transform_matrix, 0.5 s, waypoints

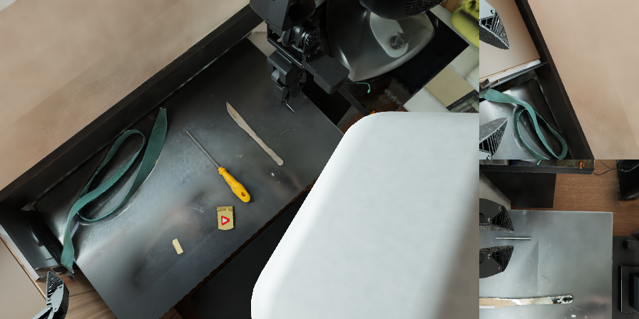R 358 -269 54, -17 0 -99, 0 100 0, 18. L 379 363 216, 74 -18 -65, -39 -90 -19, 92. Camera 166 58 877, 18 -16 -97, -66 -75 0
right matrix: -0.985 -0.003 -0.172 0.358 -0.003 1.000 0.003 -0.269 0.172 0.004 -0.985 0.054; gripper: 0.018
left matrix: 0.554 -0.387 0.737 0.379 -0.392 -0.902 -0.179 0.363 0.734 -0.190 -0.652 0.216; gripper: 0.092

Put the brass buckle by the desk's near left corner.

right matrix: -0.985 -0.004 -0.173 0.358 -0.004 1.000 0.003 -0.269 0.173 0.003 -0.985 0.054; gripper: 0.019
left matrix: 0.468 -0.741 0.482 0.383 -0.669 -0.653 -0.356 0.206 0.578 -0.156 -0.801 0.167
